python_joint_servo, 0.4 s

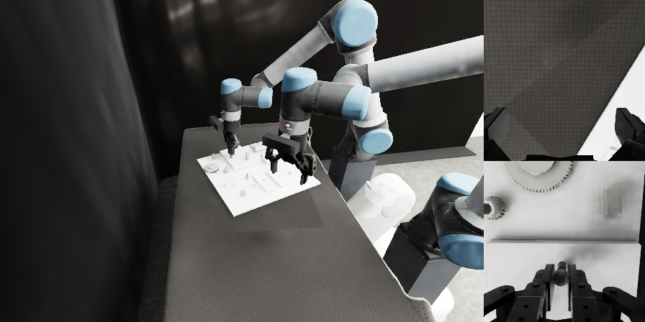R joints -196 -68 110 -133 -89 -34, 573 -275 60, 3 1 -100, 31 -95 0, 12. L joints -213 -92 113 -111 -90 -78, 449 119 207, 0 0 -100, 71 -70 0, 85. Camera 672 709 696, -12 -81 -57, -99 15 -1
right.servo_j([-3.428, -1.186, 1.916, -2.324, -1.555, -0.600])
right.gripper.move(0.012)
left.servo_j([-3.716, -1.608, 1.977, -1.933, -1.571, -1.366])
left.gripper.move(0.085)

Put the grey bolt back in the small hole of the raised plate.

right.servo_j([-3.428, -1.179, 1.920, -2.336, -1.555, -0.600])
right.gripper.move(0.000)
